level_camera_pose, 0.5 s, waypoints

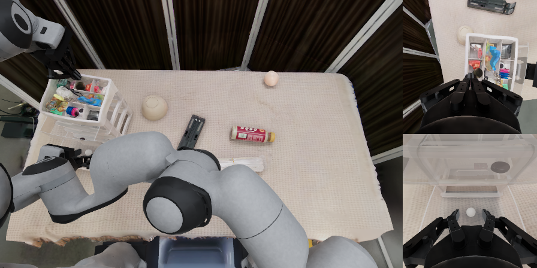R -448 814 237, 12 79 60, 98 0 -19, 60. L -414 588 439, 14 99 2, -17 4 -99, 1. Camera 843, 0 93 37, 100 0 0
R388703309512579560598500481060 L397647360514599502483504401001

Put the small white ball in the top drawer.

R388703309512579560598500481016 L397654358514599497482500402000
